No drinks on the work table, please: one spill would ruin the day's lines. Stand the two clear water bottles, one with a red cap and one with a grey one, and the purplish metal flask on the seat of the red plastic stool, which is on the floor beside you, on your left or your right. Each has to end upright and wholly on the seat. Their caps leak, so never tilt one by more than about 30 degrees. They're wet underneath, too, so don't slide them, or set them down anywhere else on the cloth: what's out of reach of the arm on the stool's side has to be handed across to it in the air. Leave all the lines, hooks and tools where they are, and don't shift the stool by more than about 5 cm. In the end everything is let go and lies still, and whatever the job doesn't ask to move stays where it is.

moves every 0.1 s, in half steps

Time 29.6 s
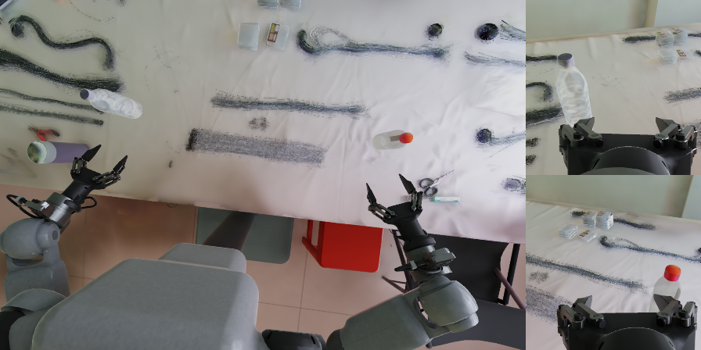C596 R572673237477558578596500528090e525654118 L379676258531559575593497464089e364631115

R507488509500506500500
R516474518498510500500
R522458530498516498500e531482490
R526452535500520496500e535478488
R520458530496522497500
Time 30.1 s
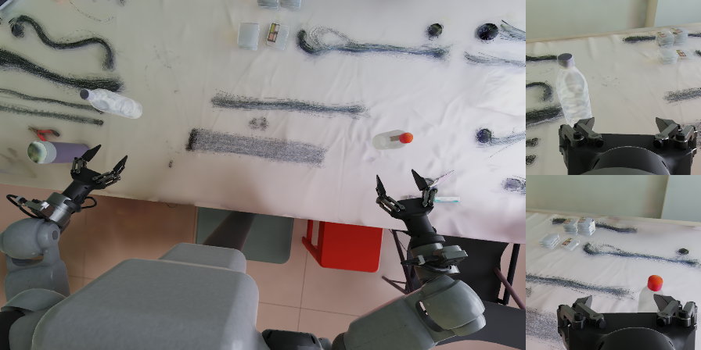C596 R577665243488558581599501514090e531648115 L379676258531559575593497464089e364631115

R522458532496524498500
R517478520488524497500e626292406
R511484521486524498500e611322450
R505488522486524500500e589368487
R505484526490522499500
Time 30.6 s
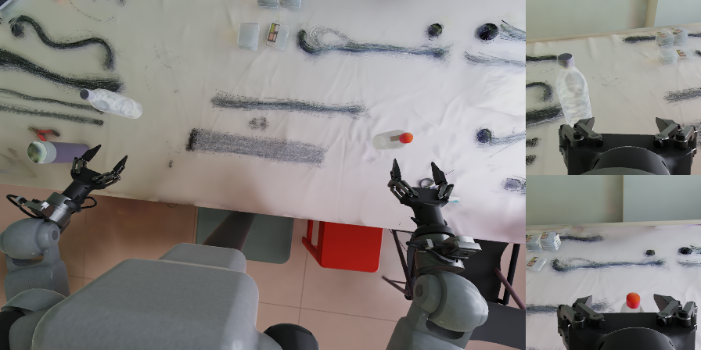C596 R583656250508562578599502488090e553615102 L379676258531559575593497464089e364631115

R504492530492520499500
R504498534496522498500e557472535
R493518527496522498500
R484532520496522500500
R478534515496524502500e543492541
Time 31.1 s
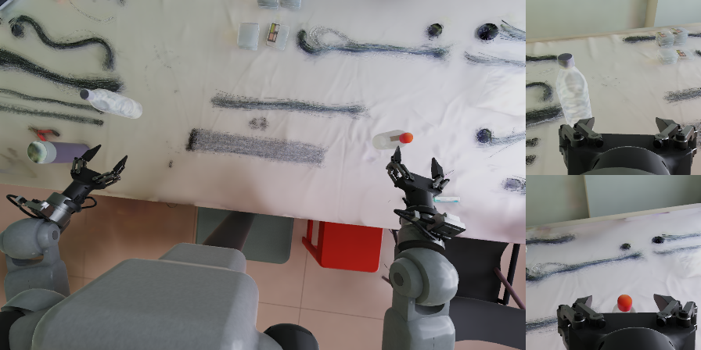C596 R586660255527565572594501465090e565611110 L379676258531559575593497464089e364631115

R477532513496526502500e554474548
R474540505494526501500
R474542505494528503500
R472542505496528502500
R473538509496528502500e567484603
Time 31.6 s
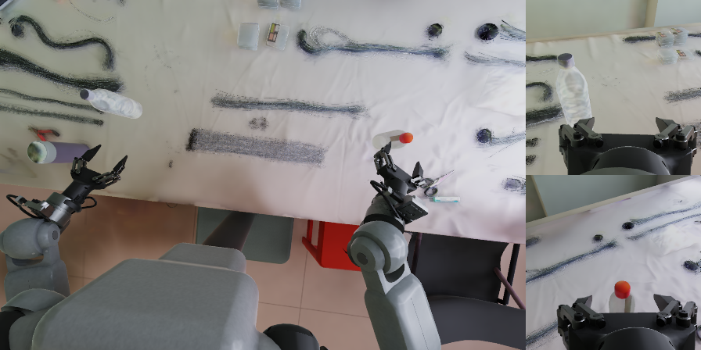C596 R583670255545568559579501439090e578608127 L379676258531559575593497464089e364631115

R472542505496530502500e574466626
R477540507496530500500
R479540507494526501500
R485530510496524498500
R499514512497516494500
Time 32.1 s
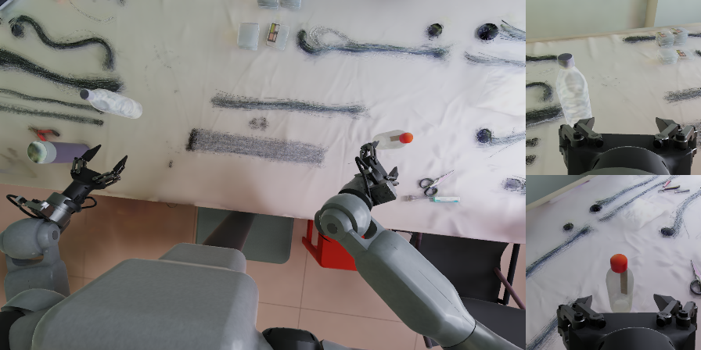C596 R578680253555572542557504418090e592588163 L379676258531559575593497464089e364631115

R497512512495508491500e489382673
R495508509493498493500e488464582
R496508498
hold
hold
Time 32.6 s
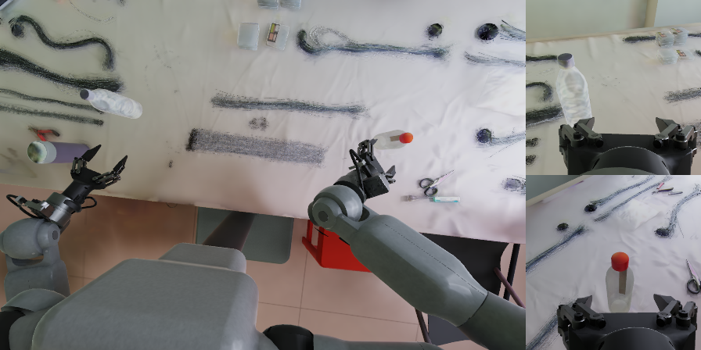C596 R577682254558571539556500417090e591575183 L379676258531559575593497464089e364631115

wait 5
R513514510
R525530519
R541548525
R550560528
R552560528e500532518
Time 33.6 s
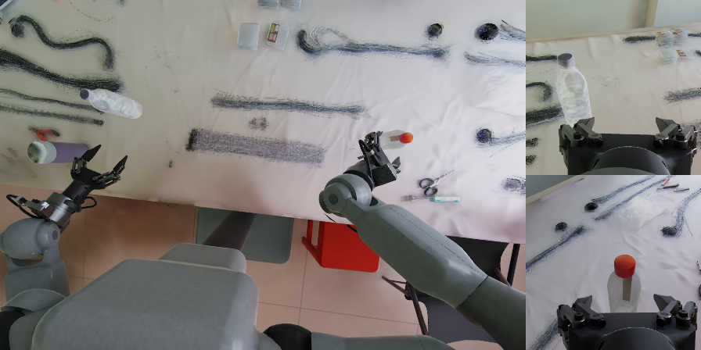C596 R585691261558571540556501417090e590576187 L379676258531559575593497464089e364631115

R547556524e500536514
R538550515
R531542508
R519526508
R511516505e502518498
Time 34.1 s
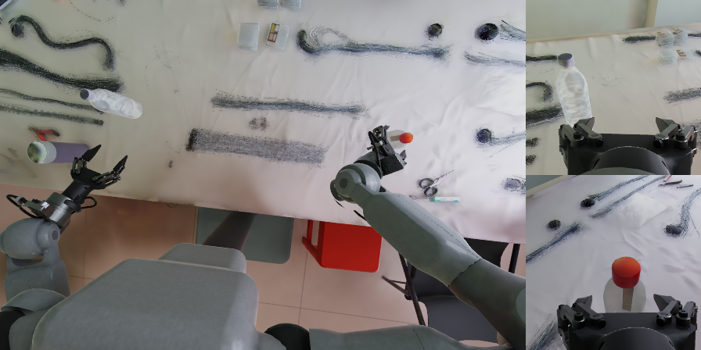C596 R593700266558571540556501417090e590580190 L379676258531559575593497464089e364631115

R504508502e503518492
R503506494
R503504492
R502502496
R502502496
hold
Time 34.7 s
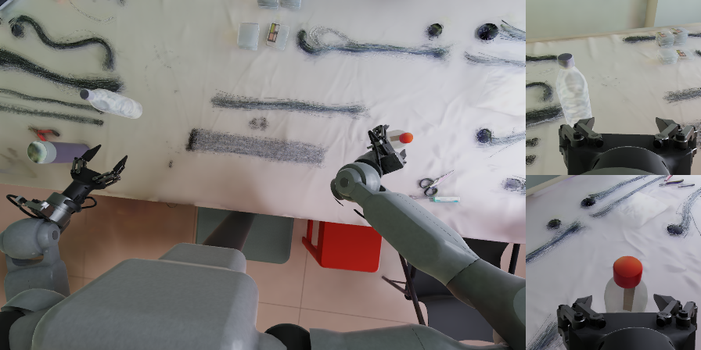C596 R593701266558571540556501417090e590582189 L379676258531559575593497464089e364631115

hold
hold
hold
hold
R500500500500500498460
R500500500500500498460
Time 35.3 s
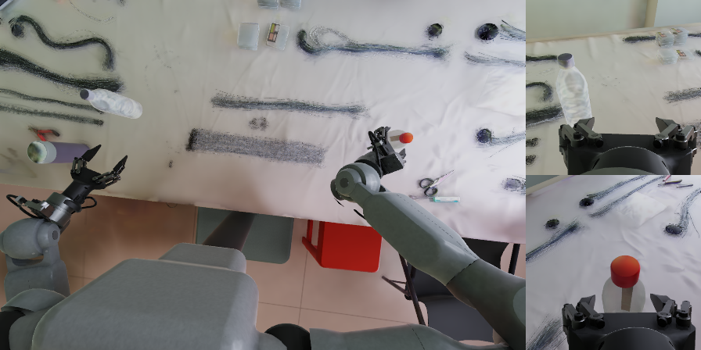C596 R593701265558571539556500417071e590582189 L379676258531559575593497464089e364631115

R498500502500500500460
R500500502500500500460
R500500502500500500460
R500500502500500500460
R500500502500500500460
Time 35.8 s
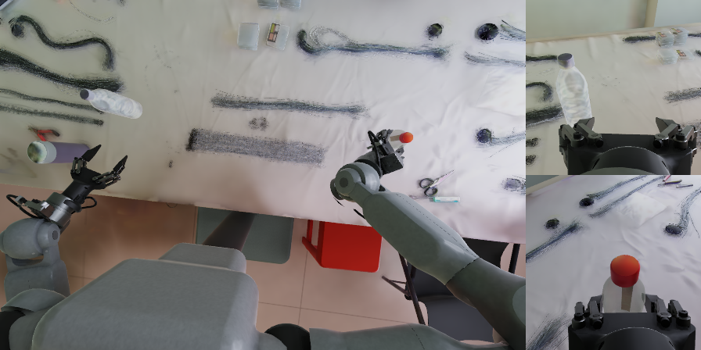C596 R593701266559571539556500417058e591582188 L379676258531559575593497464089e364631115

R500482500
R498466500
R500434502
R500412504e514506414
R501420506506502501490e511512422
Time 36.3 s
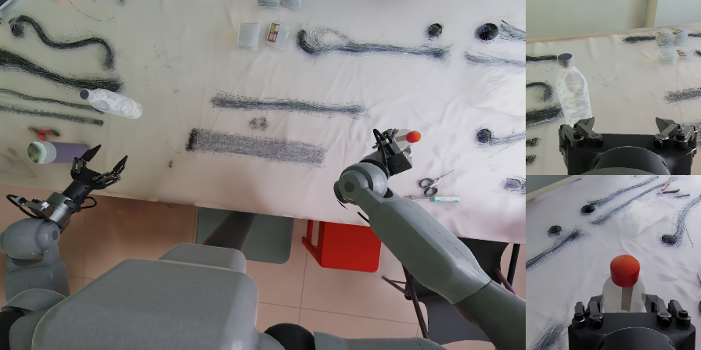C596 R593689265559571539557498418058e592582179 L379676258531559575593497464089e364631115

R499440506506502501490
R500468502
R498484504
R500494504
R498494504
R498494504
R500494502
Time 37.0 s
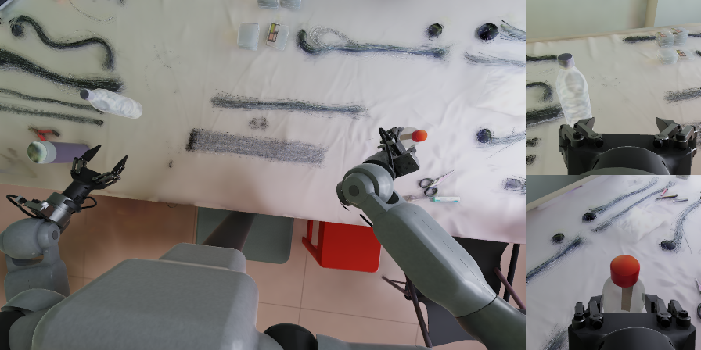C596 R593684265558571539556499417058e593583173 L379676258531559575593497464089e364631115

R500496502
hold
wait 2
R502498482 L493508507502502504500
R504496463 L485514512505504505500
R505498429500504502490 L472528522506502501500
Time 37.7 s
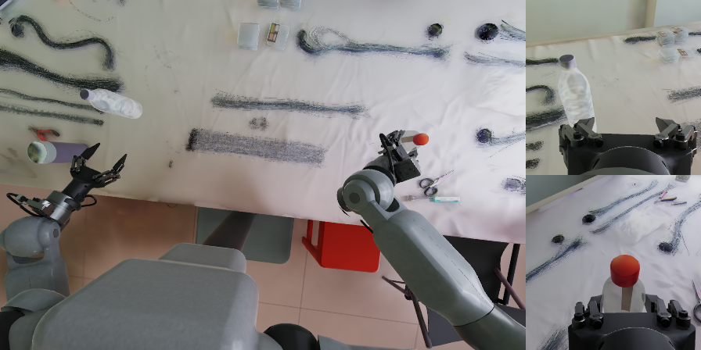C596 R594682262559570540557499418058e592586164 L377677260531557576593500462089e362632116

R509496406500506502490 L463538529508500497500e470504522
R510498380500506504490 L450548536510498497500e469512528
R512496366500508504490 L444556539510498497500
R512502351501510506490 L441558542511498495500
R512504351500510504490 L441558542511498495500
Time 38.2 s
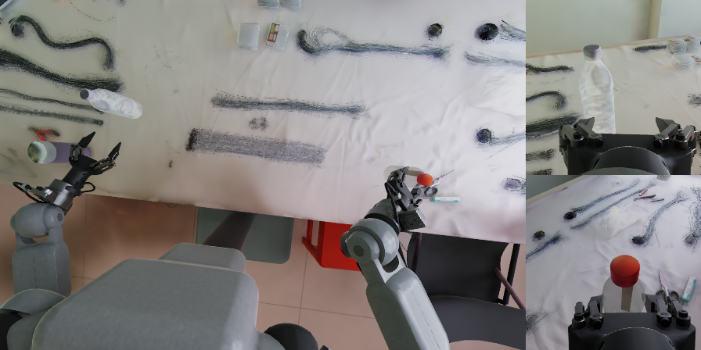C596 R596680235559570540555501417058e579598125 L366688270532548582593501463089e357637123

R516506349498510502490 L444556537507496495500
R516510349496510502490 L452550532507498495500
R516514349496510500490 L465534524506500497500
R516518347496510500490e362432394 L472528518502498498500
R514526347496508500490e360432412 L489514509
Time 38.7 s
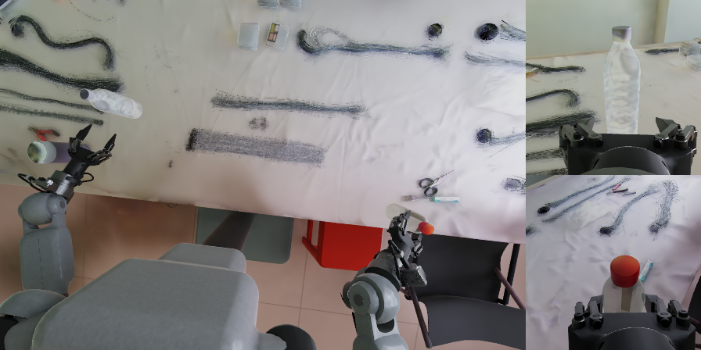C596 R599682203560570538552501415058e551587095 L356697276532543584593500464089e355642131

R516530347498510500490 L496506502
R516542347496512500490
R514548349494510501490
R511560358496508502490
R511568362496508502490e444484487
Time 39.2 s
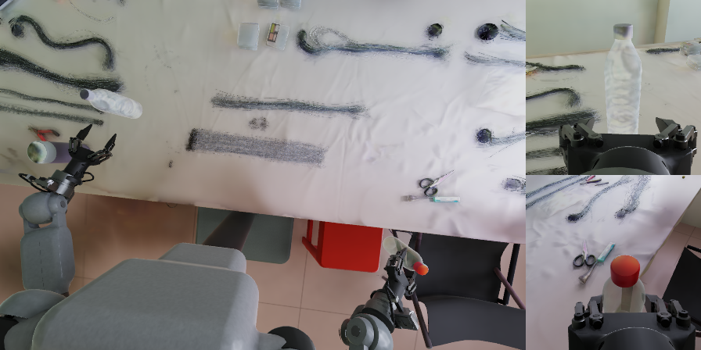C596 R602692172562570535548502412058e530576086 L356697276532543584593500464089e355643131

R511582372496508500490
R510590384498508500490
R506602403498508502490
R505610413498506500490e508562499
R502618435500506500490e514578502
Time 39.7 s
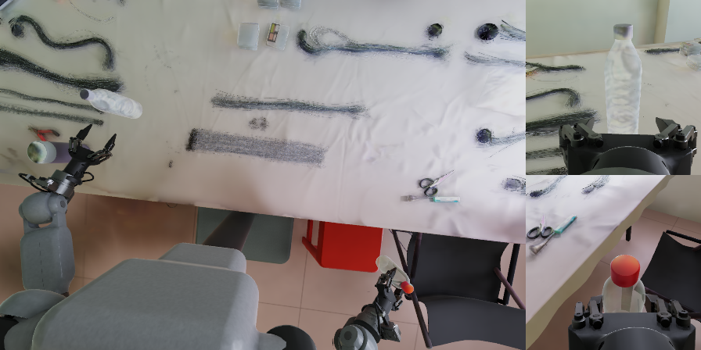C596 R605715147564570531543500410058e525586084 L356697276533543584593500464089e355643131

R500626448
R500630468
R501632474500504502490
R501622488
R500608498
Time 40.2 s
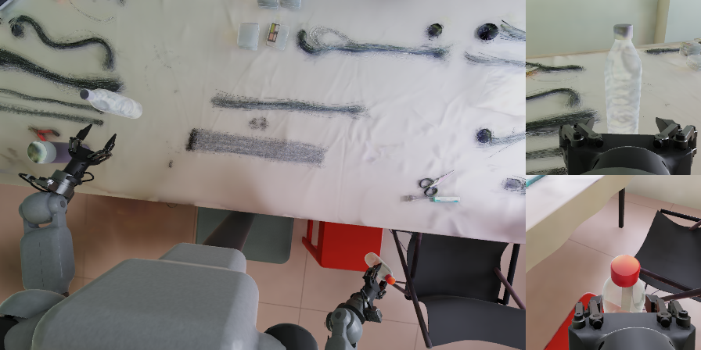C596 R605743139564571529541500409058e527607087 L356697276533543584593500464089e355643131

R500580502
R500558500
R500528502
R500510500
hold
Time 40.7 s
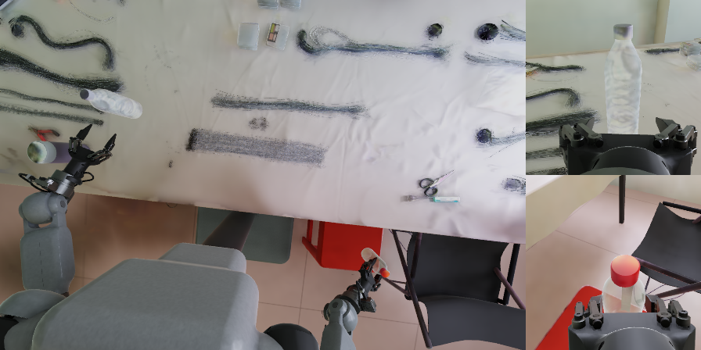C596 R605755140564571529541501409058e527618091 L356697276533543584593500464089e355643131

hold
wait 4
R501516494 L506506513
R501532490 L509514527
R503550490 L518526548
R501558492 L524536562
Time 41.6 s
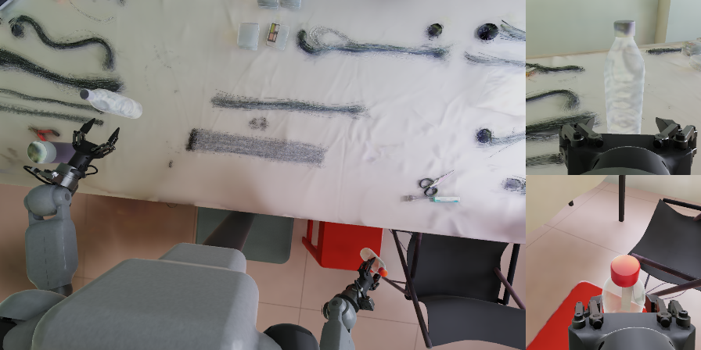C596 R606762137564571529541500409058e527623093 L358700284532542585593500464089e355646137

R499554494 L526534563
R498546498 L523532556
R498534502 L518528548
R498528502 L517526544
R498518500 L512522535
